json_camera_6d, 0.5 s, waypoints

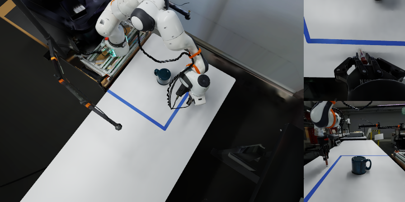R 269 -8 1296, -1 28 96, 55 -80 24, 35. Camera 1310, 0 -29 -96
{"arm": {"position": [0.269, -0.008, 1.296], "rotation": [-0.834, -0.531, 0.151, 0.552, -0.798, 0.242], "gripper": 0.035}}

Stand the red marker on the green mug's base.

{"arm": {"position": [0.270, -0.007, 1.297], "rotation": [-0.835, -0.529, 0.154, 0.551, -0.799, 0.243], "gripper": 0.000}}
